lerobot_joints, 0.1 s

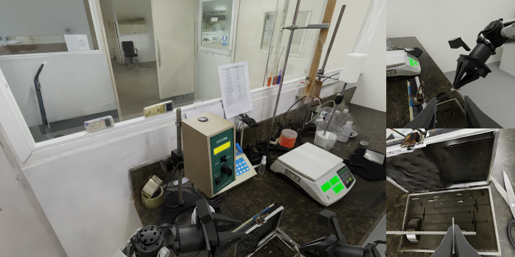R joints 20 -65 0 129 -73 -40 -2, 448 -243 150, 54 53 -65, 52 -82 -24, 2. L joints 5 27 -24 -120 28 21 45, 437 -50 255, 17 -99 1, -99 -17 0, 30. Torso joints -192. Base. Camera 150 59 690, 88 0 -48, 0 -100 0
{"right_j1.pos": 20.0, "right_j2.pos": -65.1, "right_j3.pos": 0.5, "right_j4.pos": 128.8, "right_j5.pos": -73.0, "right_j6.pos": -40.4, "right_j7.pos": -2.4, "right_grip.pos": 2, "left_j1.pos": 4.8, "left_j2.pos": 26.9, "left_j3.pos": -24.1, "left_j4.pos": -120.5, "left_j5.pos": 28.4, "left_j6.pos": 20.5, "left_j7.pos": 44.7, "left_grip.pos": 34, "t1.pos": -191.8, "forward.pos": 0.0, "left.pos": 0.0, "turn_left.pos": 0.0}

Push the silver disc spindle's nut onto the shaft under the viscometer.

{"right_j1.pos": 19.6, "right_j2.pos": -63.7, "right_j3.pos": -0.6, "right_j4.pos": 126.8, "right_j5.pos": -82.6, "right_j6.pos": -41.3, "right_j7.pos": 0.0, "right_grip.pos": 0, "left_j1.pos": 4.8, "left_j2.pos": 26.9, "left_j3.pos": -24.1, "left_j4.pos": -120.5, "left_j5.pos": 28.4, "left_j6.pos": 20.5, "left_j7.pos": 44.7, "left_grip.pos": 34, "t1.pos": -191.8, "forward.pos": -0.2, "left.pos": -0.2, "turn_left.pos": 0.0}
